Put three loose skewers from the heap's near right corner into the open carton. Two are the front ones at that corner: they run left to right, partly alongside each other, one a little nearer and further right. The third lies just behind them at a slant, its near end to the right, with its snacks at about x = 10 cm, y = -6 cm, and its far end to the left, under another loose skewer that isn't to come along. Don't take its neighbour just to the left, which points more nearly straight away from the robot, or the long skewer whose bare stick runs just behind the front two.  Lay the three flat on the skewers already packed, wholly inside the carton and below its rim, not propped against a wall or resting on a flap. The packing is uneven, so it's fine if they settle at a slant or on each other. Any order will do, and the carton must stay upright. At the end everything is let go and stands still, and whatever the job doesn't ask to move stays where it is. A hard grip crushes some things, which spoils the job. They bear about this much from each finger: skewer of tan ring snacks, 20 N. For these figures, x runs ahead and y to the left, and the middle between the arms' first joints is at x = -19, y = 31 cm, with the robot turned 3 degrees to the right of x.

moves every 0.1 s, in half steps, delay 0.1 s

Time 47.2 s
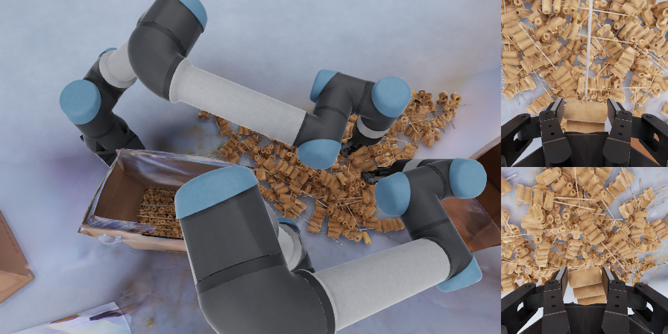C566 R585710339475587542406487470041 L577712357505599509589492546052

hold
hold
hold
hold
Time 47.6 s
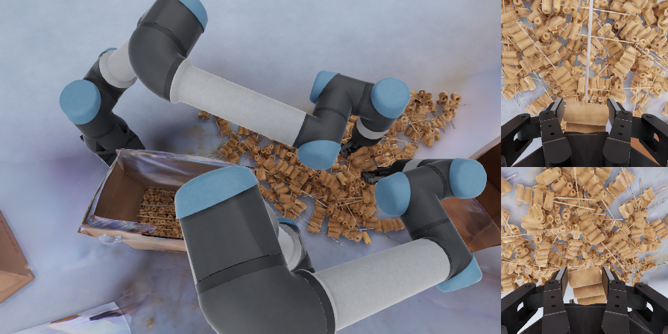C566 R585710339475587542406487470041 L577713357505600509589492546052

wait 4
L500498500499500501484
L500498500499500501484
L500500500500500500484
hold
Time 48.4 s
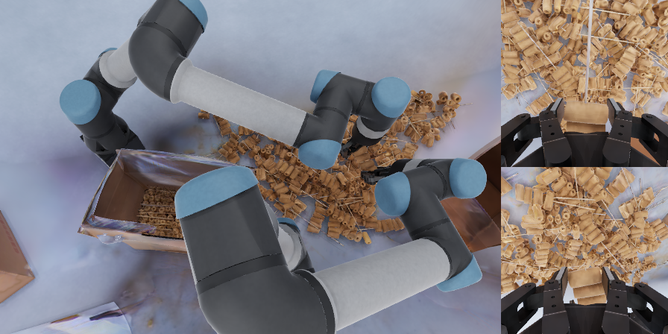C566 R585710339475587542406487470041 L577712357504600508589492546043

L500502500500500500494
hold
hold
hold
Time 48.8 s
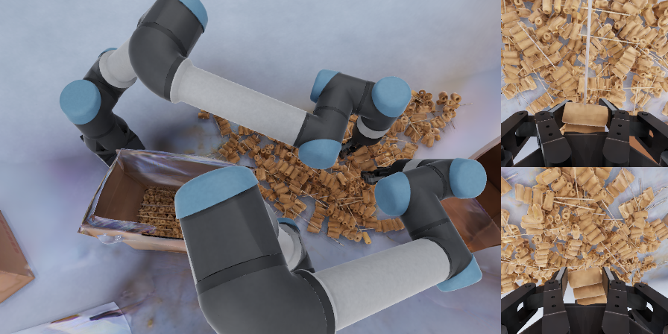C566 R585710339475587542406487470041 L577712357504600509589492546036

hold
hold
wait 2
R500500500500500500540
R500500500500500500540
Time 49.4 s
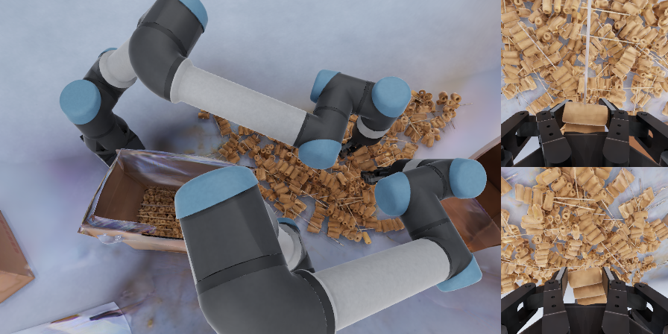C566 R585710339475587542406487470041 L577712357504600508589492546036

R500500500500500500540
R500500500500500500540
R500500500500500500536
R500500500500500500521
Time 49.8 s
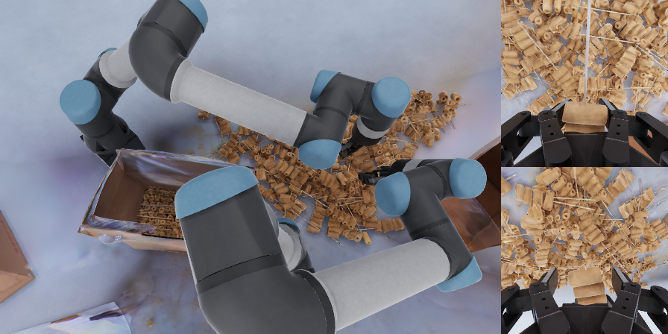C566 R585710339475587542406487470080 L577713357504600508589492546036

R500500500500500500506
hold
hold
hold
